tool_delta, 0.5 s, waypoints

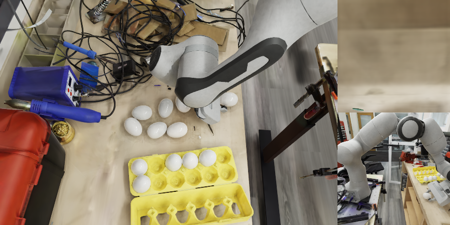R 180 694 393, 76 65 -6, 8 0 100, 52. Camera 711, 1 89 45, 100 -1 0

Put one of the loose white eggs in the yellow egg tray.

R492499495500499500487
